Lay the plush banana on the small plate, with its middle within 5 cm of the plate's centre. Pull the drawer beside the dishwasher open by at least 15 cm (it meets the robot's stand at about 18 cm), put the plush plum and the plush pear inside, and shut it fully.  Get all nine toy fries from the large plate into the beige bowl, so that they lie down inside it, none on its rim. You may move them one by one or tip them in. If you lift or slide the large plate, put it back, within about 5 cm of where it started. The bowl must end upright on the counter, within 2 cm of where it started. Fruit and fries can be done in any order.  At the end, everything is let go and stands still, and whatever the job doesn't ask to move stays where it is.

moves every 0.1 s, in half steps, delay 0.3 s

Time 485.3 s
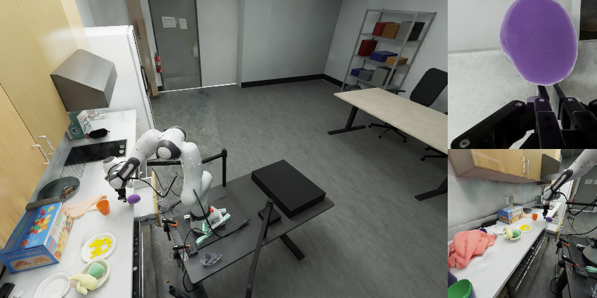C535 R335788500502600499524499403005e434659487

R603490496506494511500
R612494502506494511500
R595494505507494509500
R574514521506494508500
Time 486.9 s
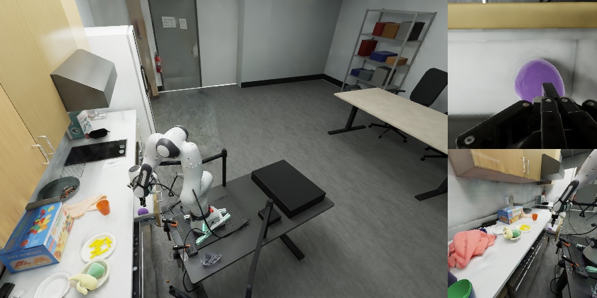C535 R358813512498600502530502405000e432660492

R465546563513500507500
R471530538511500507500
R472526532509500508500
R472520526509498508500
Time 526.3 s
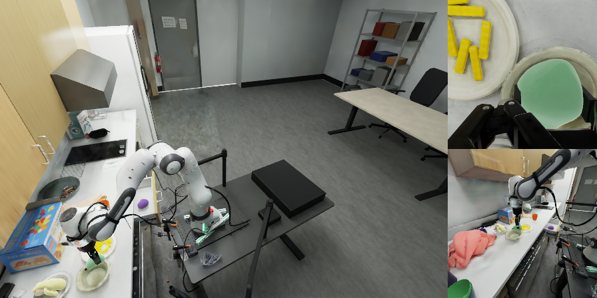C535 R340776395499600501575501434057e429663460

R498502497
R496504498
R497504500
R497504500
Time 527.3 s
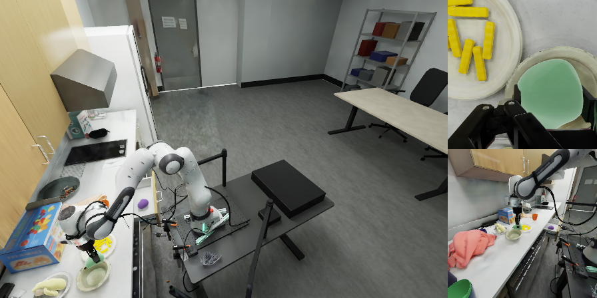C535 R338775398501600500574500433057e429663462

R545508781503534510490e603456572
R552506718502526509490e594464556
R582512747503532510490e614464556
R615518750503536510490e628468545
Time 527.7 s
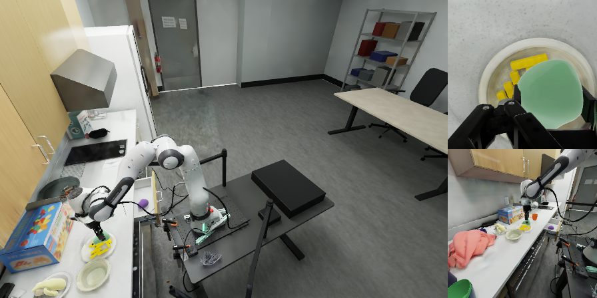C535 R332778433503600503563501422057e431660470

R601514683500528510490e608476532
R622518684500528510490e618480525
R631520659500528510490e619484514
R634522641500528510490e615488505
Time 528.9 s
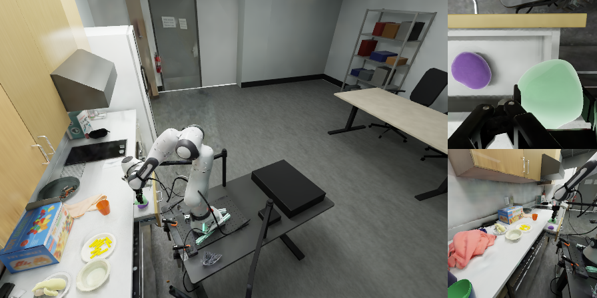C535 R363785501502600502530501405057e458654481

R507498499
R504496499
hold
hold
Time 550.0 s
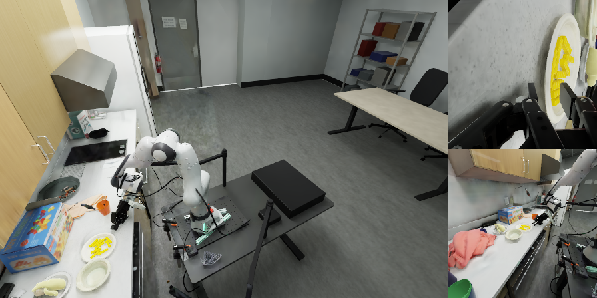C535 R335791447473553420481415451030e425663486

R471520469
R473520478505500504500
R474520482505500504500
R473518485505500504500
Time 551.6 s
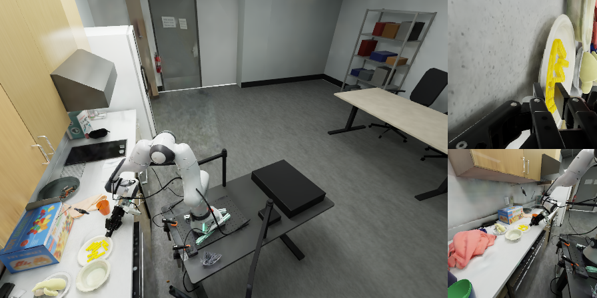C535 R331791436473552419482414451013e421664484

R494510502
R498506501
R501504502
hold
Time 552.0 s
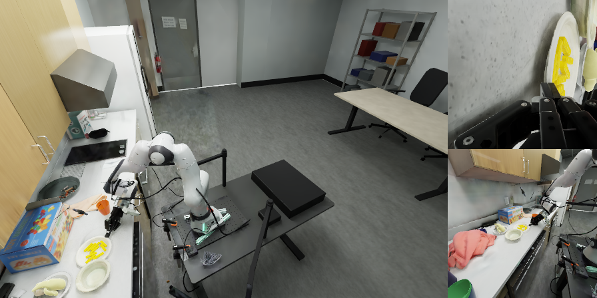C535 R329792436473552419483415451002e420665484

hold
hold
hold
hold
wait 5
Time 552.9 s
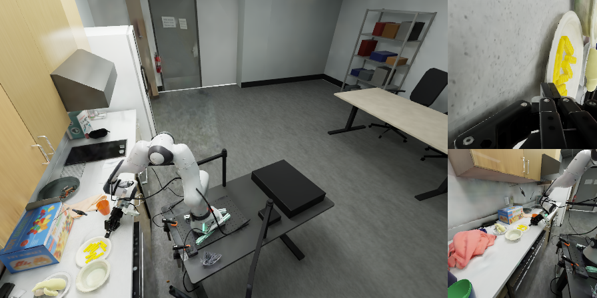C535 R329793436472553420483415450002e419665484

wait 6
R508498517
R511498527
R512498529
R513494530
R516494531
R519494531
R520494530
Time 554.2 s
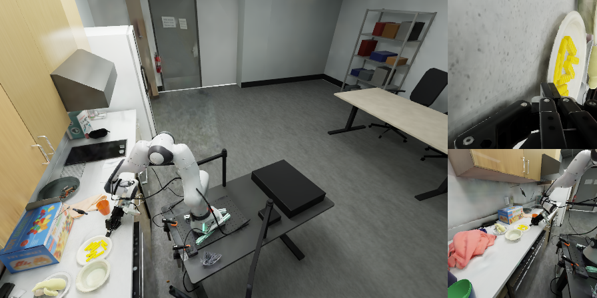C535 R329794439472553420483415450002e419665484

R521494527
R519494521499498498527
R517492515499496498527
R514492512499496498526
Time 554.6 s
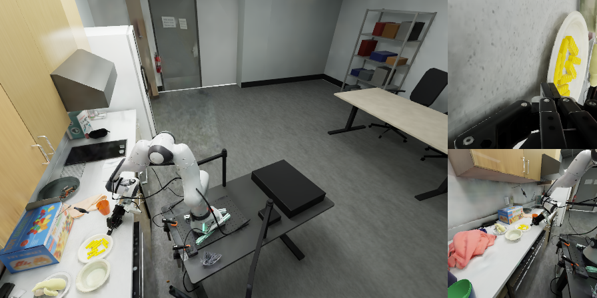C535 R329794442471553421483415449002e420665485

R511488507497496500517
R512496509499498498508
R515502509
R513502507
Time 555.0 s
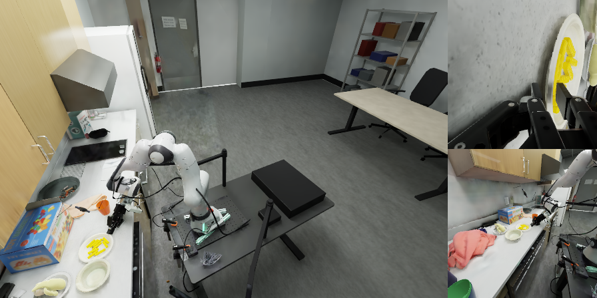C535 R330793443471553420483415450025e421665485

R512502506
R511502504
R511502504
R511502504
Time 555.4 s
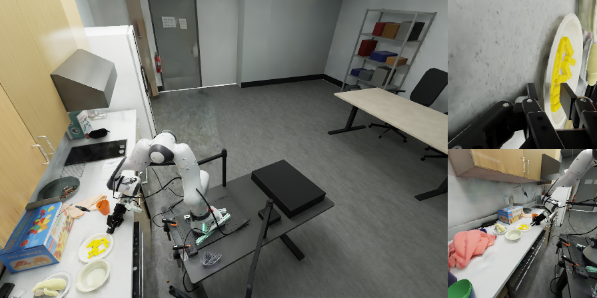C535 R330793443471553420483415450029e421664485

R508502501
R508506501
R506508501
R504510502
R505512504
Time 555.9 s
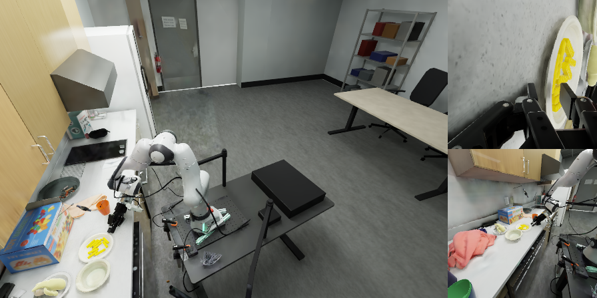C535 R331793444472553420483415450029e421664486

R504512502
R504512502
R503512500
R503512500
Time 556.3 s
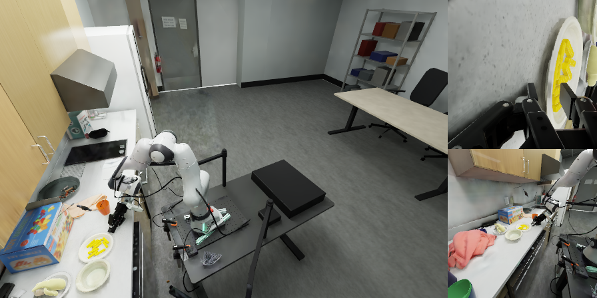C535 R331793445472552420483415450029e421664486

R503512500
R503512500
R503512500
R503512500
R503512500
R503512500
R503512500
R503512500
R503512500
R497504502
R491494505
R482496503
R474498502
R468500494
R466500488
R461502479
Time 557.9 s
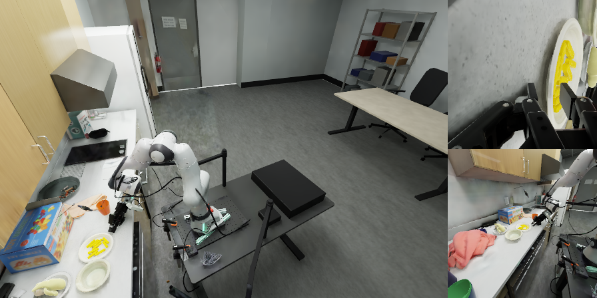C535 R332793445473553420483415450029e422664486

R458502472
R457502465
R456502463
R459502466
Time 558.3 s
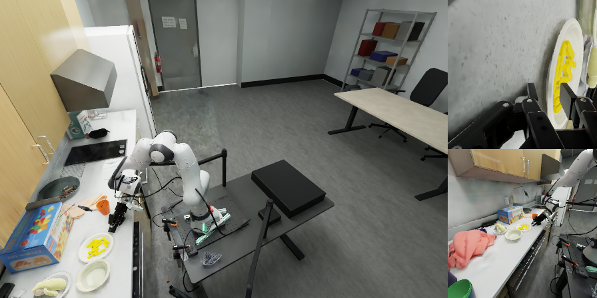C535 R332793445473553420483415450029e421664486

R457502467
R457502467
R458502469
R460502471
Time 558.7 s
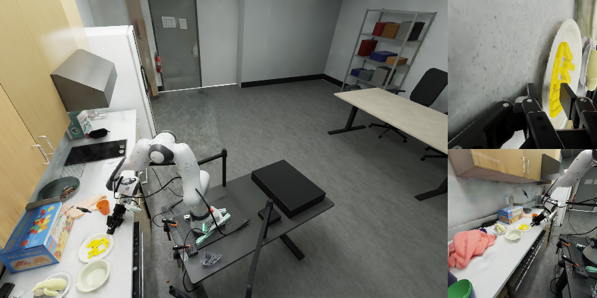C535 R331793442474553419484415449029e421665486

R460502471
R460502475
R462502477
R464502480
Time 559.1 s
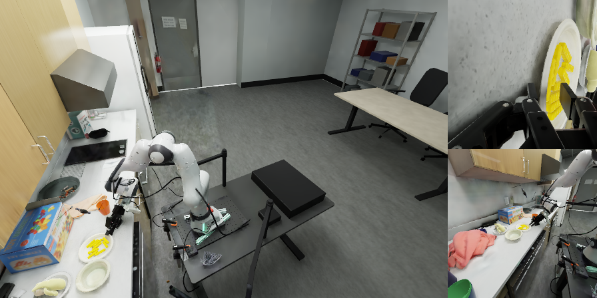C535 R330793440475553419484415449029e420665485

R464502483
R464502483
R464502483
R469502483
R479502489
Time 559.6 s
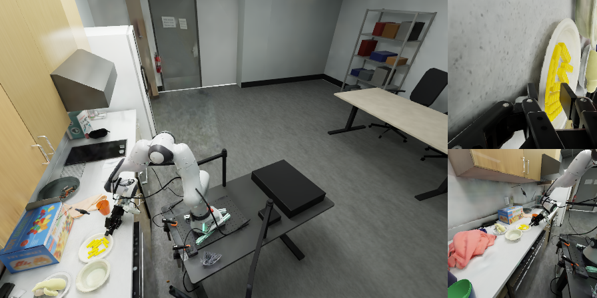C535 R329793439474553419484415449029e420665485

R488502497
R495502504
R501502507
R502502506
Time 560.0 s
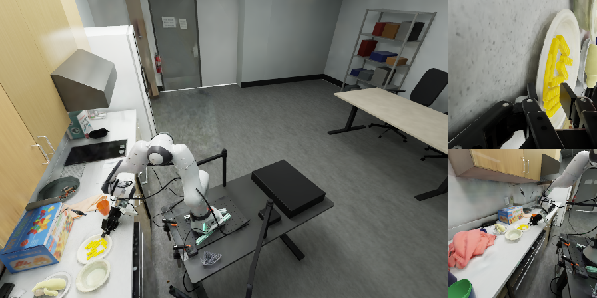C535 R325793436473553420483415450029e418666484

R505502506
R505502506
R505502506
R504502505
R505502504
R505502504
R507502502
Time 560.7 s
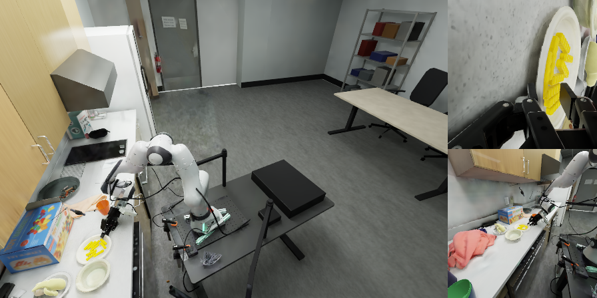C535 R324793436472553420483415450029e417666484

R507502502
R507502502500498500470
R507502502500498500470
R506500501500498500472
R504492495501498502482
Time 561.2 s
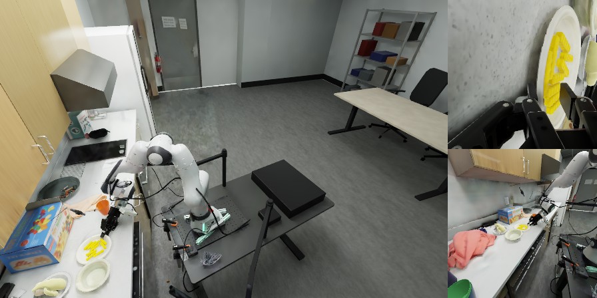C535 R324793437472553420482415450028e417667484

R502486493500496503491
R502486493500496503491
R502486493500496503491
R502486493
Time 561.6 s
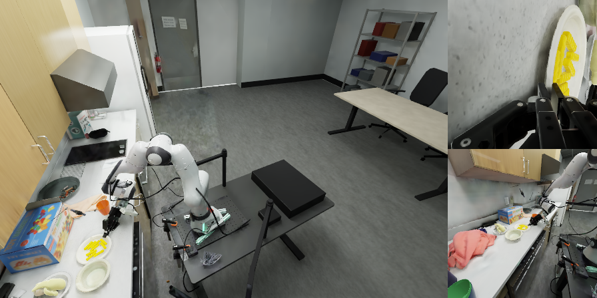C535 R325795438472553420481415450008e416667484

R501488494
R500490497
R502494499
R501496502
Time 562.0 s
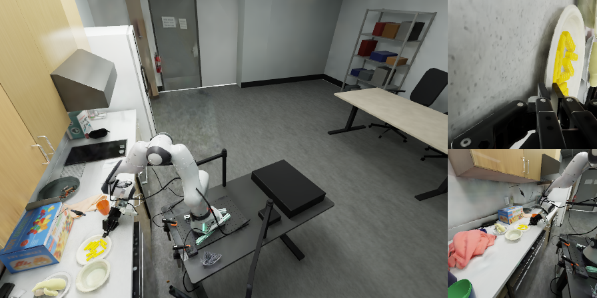C535 R325794437473553420482415450008e417667484

hold
hold
hold
hold
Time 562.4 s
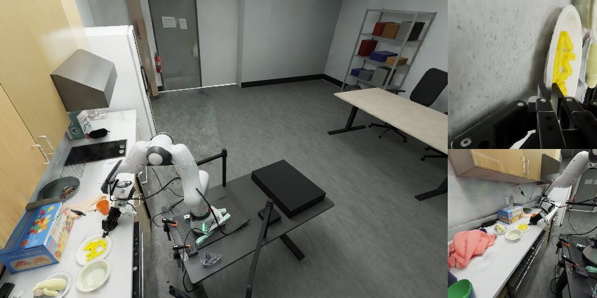C535 R325793437473553420483415450008e417667484

hold
hold
hold
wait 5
R498486507492502503492
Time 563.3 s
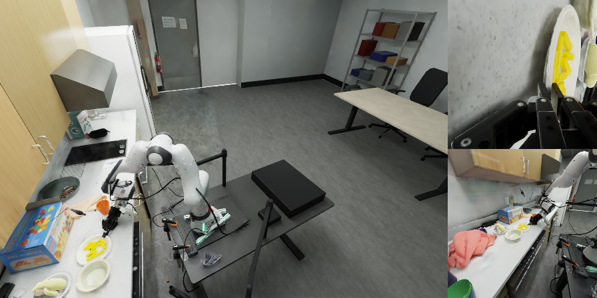C535 R325793437473553419483415450008e417667485

R494470515484502505492
R487450523475500510492
R482436529467500513492
R486422524467500516493
R487414515465498517494
R501408494468492514494
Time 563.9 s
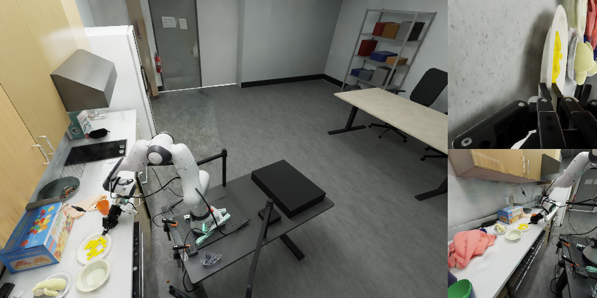C535 R325789438472546415484411457006e418666486

R511408479470488513494
R534432459479478509494
R554456446487468503494
R554478448493470501494
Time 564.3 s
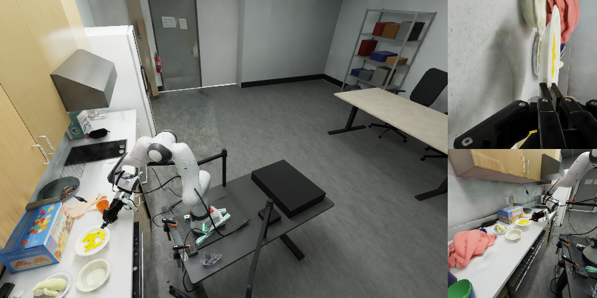C535 R325777441472528408490404474005e419666490

R557492443496468498494
R559500439498466497494
R554504443499468496494
R556508439501464494494
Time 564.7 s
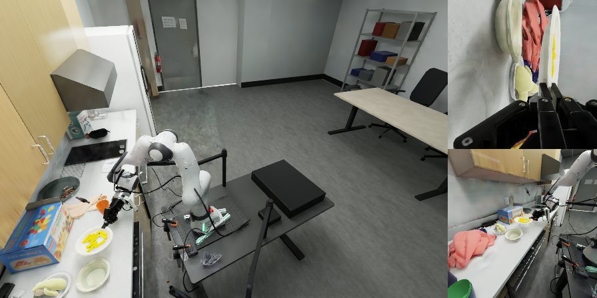C535 R333770435485520403495402480005e421665490

R558510435499462493494
R549510439499466493494
R542512443498468494494
R532512447499470496494
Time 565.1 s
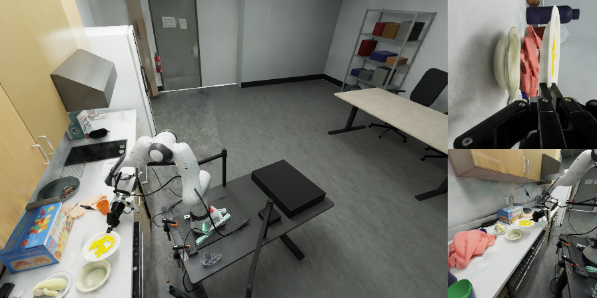C535 R344770427502520402497402480005e420665489

R525510453499474496494
R517510459499478496494
R509508465498482497494
R502506470498484497494
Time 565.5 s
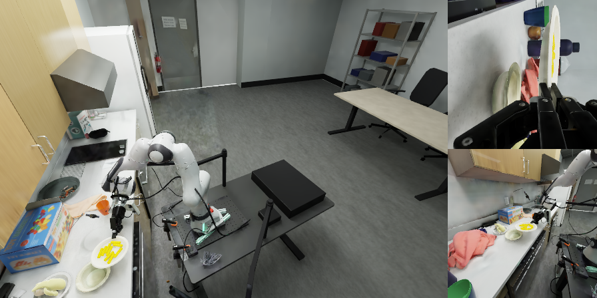C535 R354771420518521404498402479005e419666487

R499506473498486497494
R498506474498488497494
R496506475498488497494
R498506474498488497494
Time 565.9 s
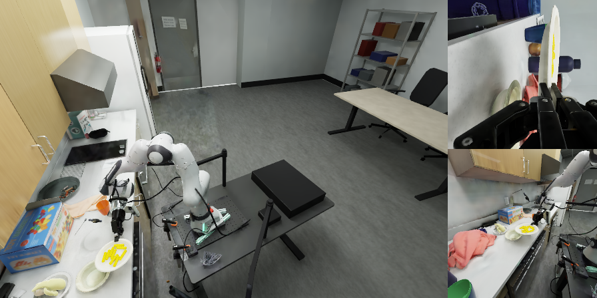C535 R358771416527520406498402478005e418666486

R498506474498488497494
R492504476499492498494
R488504481499494498494
R483504485
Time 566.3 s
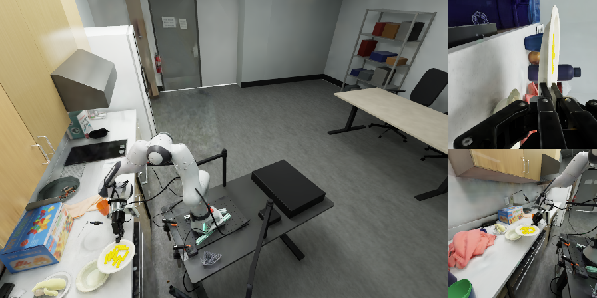C535 R361772415531520407498402478005e417667486

R482504486
R482504486
R482504486
R486504488
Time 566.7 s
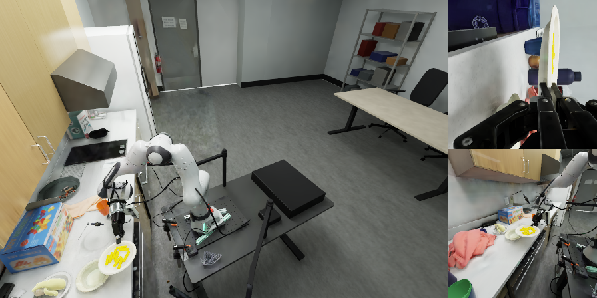C535 R362772414533520408499402478005e416667485

R489504493
R495502496
hold
hold
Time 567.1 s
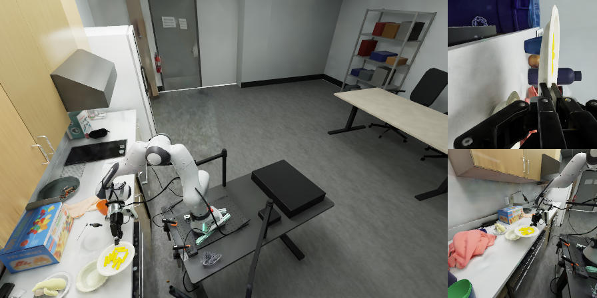C535 R360772412534520408498402479005e415668485

R501498502
R502498503
R502498503
R502498503
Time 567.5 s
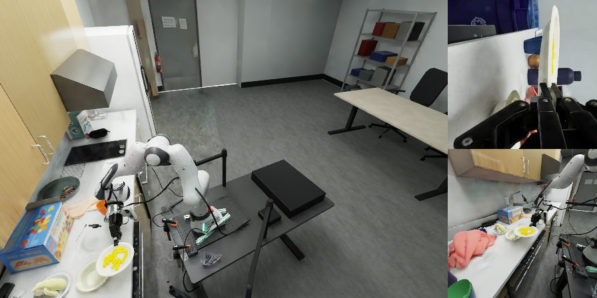C535 R359773412535519408498402479005e413669485

R502498503
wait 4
R503502498505500494494
R505506496510498487494
R505510494517498479494
R503514490522498476494
R496516488522498473494
R491516489524498472494
R487514490524498472494
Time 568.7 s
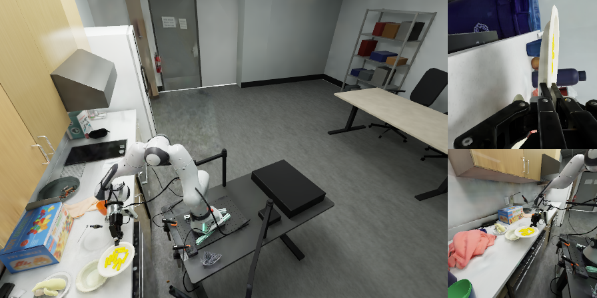C535 R360773412537520409491404475005e413669485

R483514491522500470494
R479508489518500468494
R476506488516500468494
R474502490512500466494
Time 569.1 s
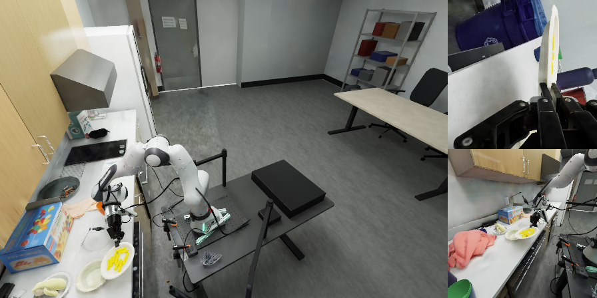C535 R361773411542524412478409465005e413669484

R475502491510500467494
R474502492510500467494
R473502491510500467494
R473502491508498468494
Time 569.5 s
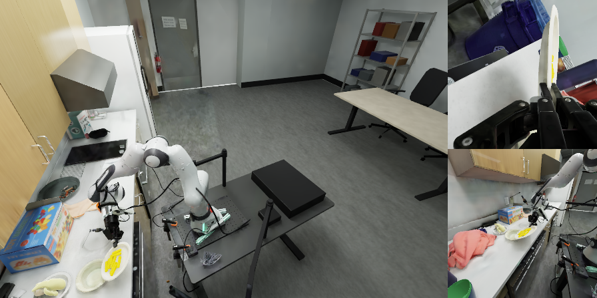C535 R359772410545525414464417457005e412670483

R474502490508498471494
R475504491506498475494
R477504490504500476494
R478506492504500479494
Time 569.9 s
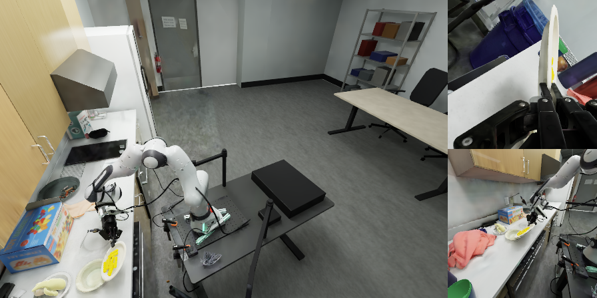C535 R357771409548523415452426453005e409672483

R478506492504500479494
R478504492504498479494
R480504490504498479494
R478504492505498481494
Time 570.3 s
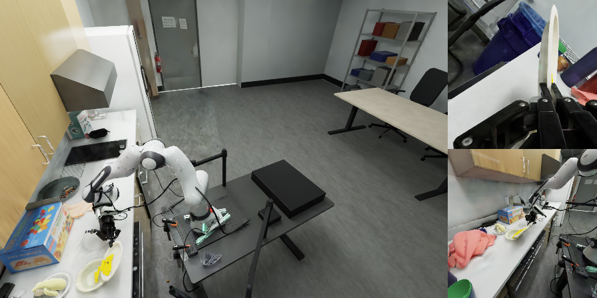C535 R355770409551520416444434450005e407675483

R477506490505498481494
R477504490505498481494
R477504490504500479494
R477504490504500479494
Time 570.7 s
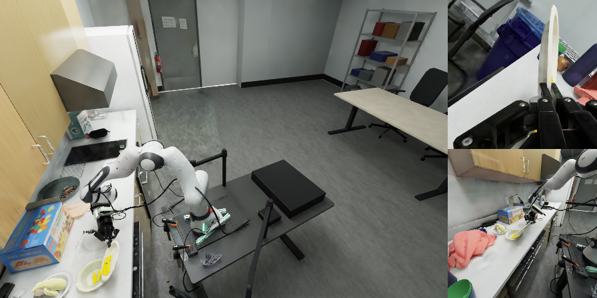C535 R354769408552518417438441448005e405676483

R477504490504500479494
R470500488506500472494
R466498486508500468494
R467502487505500474494
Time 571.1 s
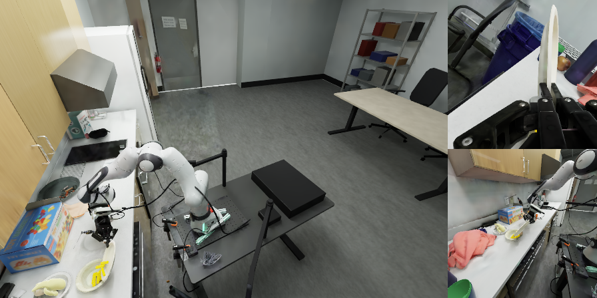C535 R352767407554516417433449446005e403678483

R467502487506500475494
R469504486504500476494
R469502486504500476494
R468502484504500476494
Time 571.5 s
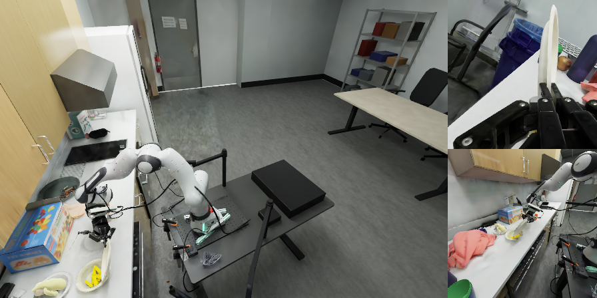C535 R350766407556513418427460444005e401680483

R468500484504502476494
R466500486503502475494
R472502486501502482494
R476504488497502487495
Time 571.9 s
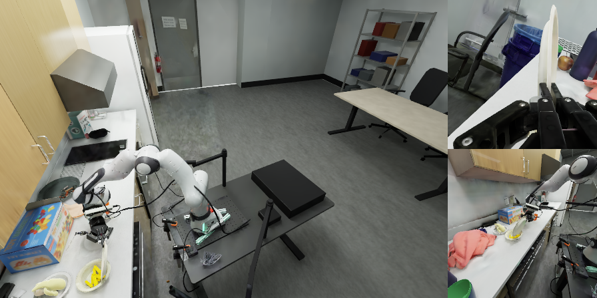C535 R348765406558511419424471442005e398683483

R479506489497504492494
R481506489496504495495
R483506488495504496494
R483506488495504496495
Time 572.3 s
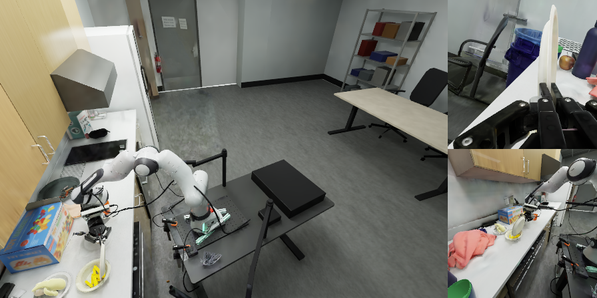C535 R346764406559509420422478441005e397685482

R484506489495502496495
R489506493
R493504498
hold
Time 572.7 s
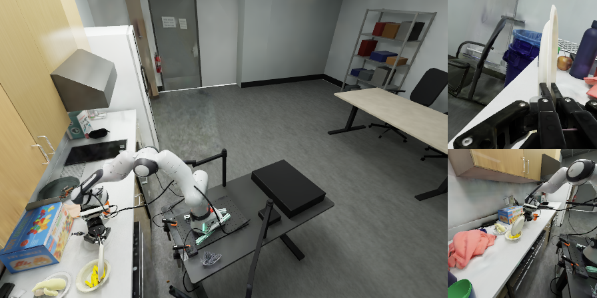C535 R345764405558508419422478442005e396686482

hold
R501496502
R503496500
R503496500
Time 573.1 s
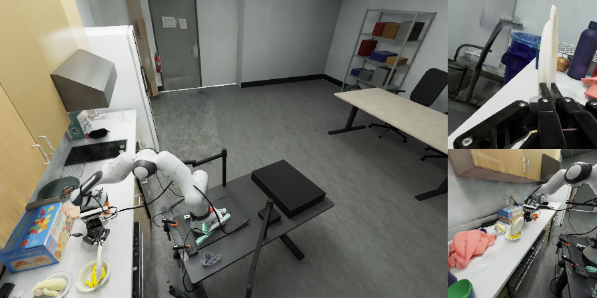C535 R343766404558505419421478442005e394688482

R504498499
R503498500
R503498500
R503498500
R503498500
R506484505499502508495
R512472509496504518495
R507470519493508533495
R506476531490512543495
R501492540489518551495
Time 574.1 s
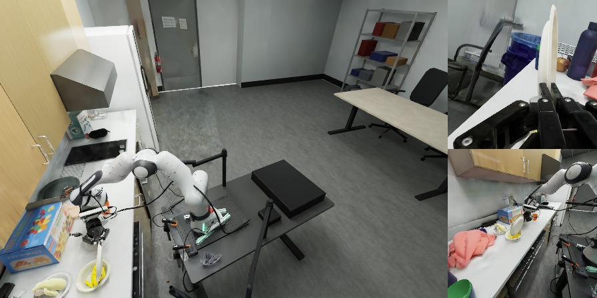C535 R343764404558506419422477442005e395688482

R495506546488522553495
R494516548488524553495
R492522549489526554495
R493526546489526554495
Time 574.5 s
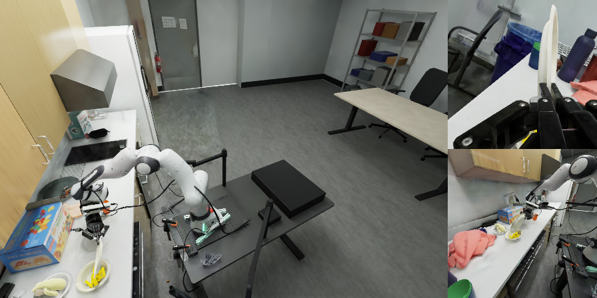C535 R342760408554512416425460446005e400682483

R493526546492526555495
R493526546494526555495
R493526546494526555495
R495528546497526555495
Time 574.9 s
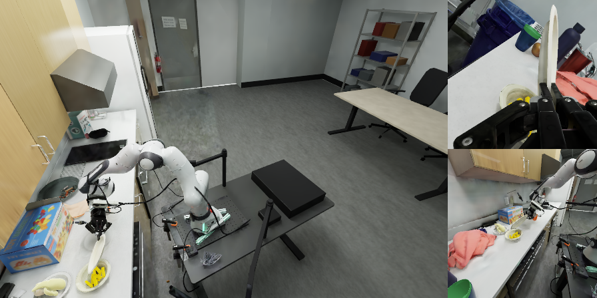C535 R339762414540518410433440458005e405676486

R495530546500528556495
R497534548503528553495
R498534550506530554495
R498536550509530551495
